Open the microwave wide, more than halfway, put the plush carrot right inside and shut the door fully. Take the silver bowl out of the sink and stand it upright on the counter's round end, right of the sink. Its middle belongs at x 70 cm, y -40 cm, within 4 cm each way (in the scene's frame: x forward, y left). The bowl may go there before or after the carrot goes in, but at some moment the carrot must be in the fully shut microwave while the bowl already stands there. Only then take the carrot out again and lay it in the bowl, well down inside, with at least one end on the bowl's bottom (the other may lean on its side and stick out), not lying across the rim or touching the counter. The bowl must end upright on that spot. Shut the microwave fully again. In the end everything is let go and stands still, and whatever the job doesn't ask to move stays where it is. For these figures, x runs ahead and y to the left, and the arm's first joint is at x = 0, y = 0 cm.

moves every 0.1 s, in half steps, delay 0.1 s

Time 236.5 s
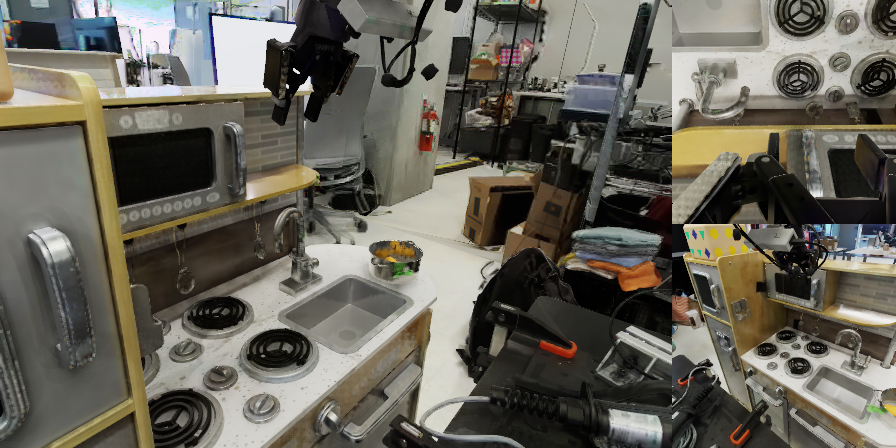C521 R487522400472593524435500424059e585412316

hold
R496502504
R496502506
R496502506
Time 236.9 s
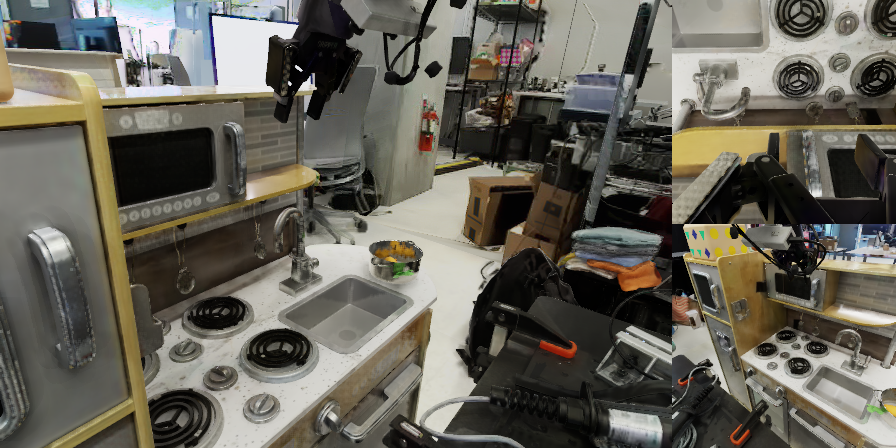C521 R488522399472593524435500424059e586412315

R496502506
R496504504
R496504504
R496504504
R496504504
R496504504
R496502504
R496500504
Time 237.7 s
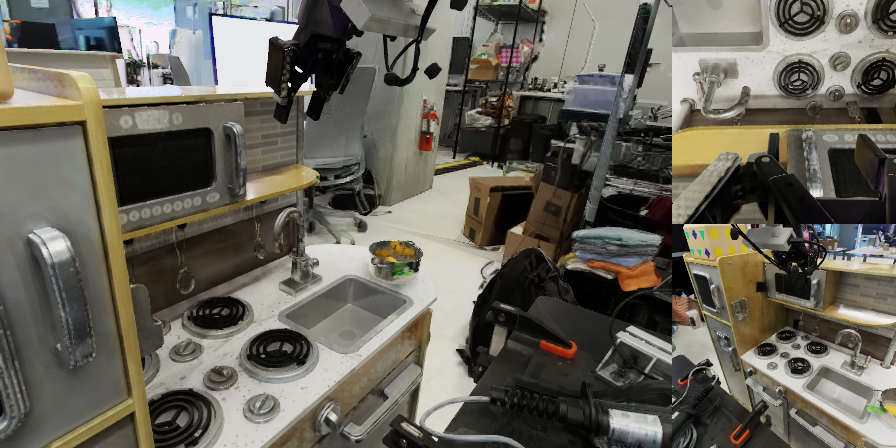C521 R488522399471593524435500424059e586412315

R496498504
R498498502
R498498502
hold
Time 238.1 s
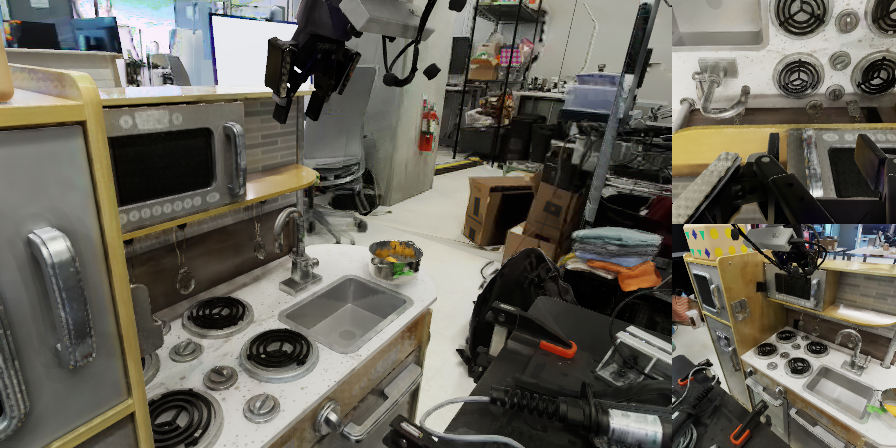C521 R487522400471593524435500424059e586412316

hold
hold
hold
hold
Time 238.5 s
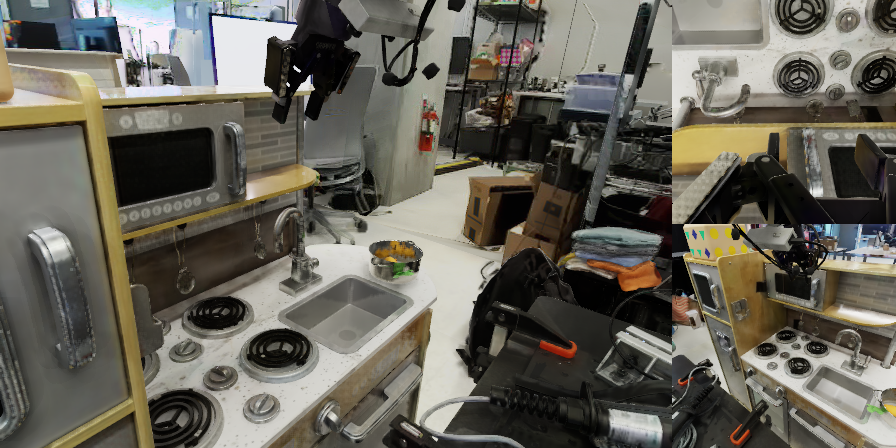C521 R487522400471593524435500424059e586412316

hold
hold
hold
hold
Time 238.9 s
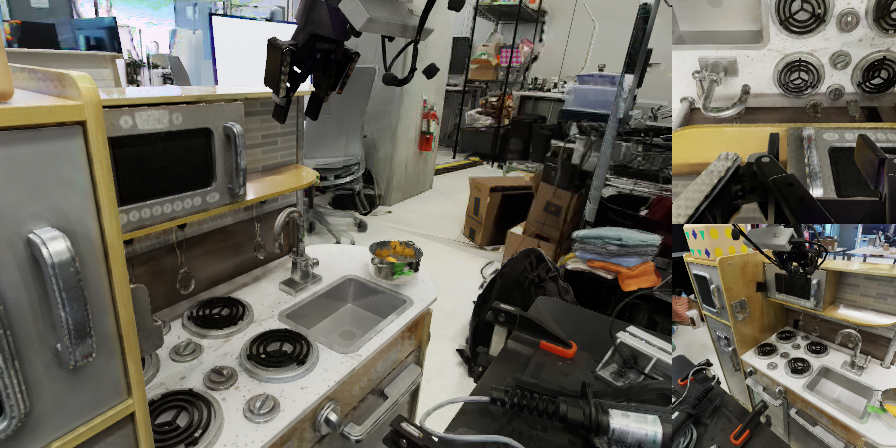C521 R487522400471593524435500424059e586412316

hold
hold
hold
hold
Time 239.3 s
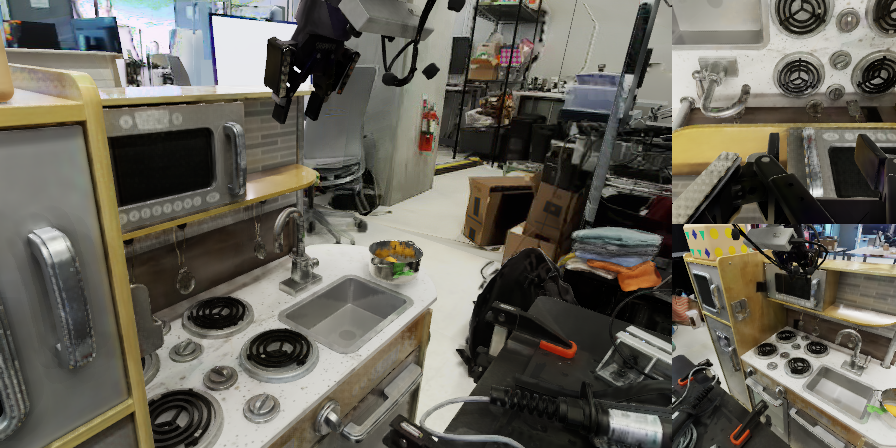C521 R487522400471593524435500424059e586412316

done
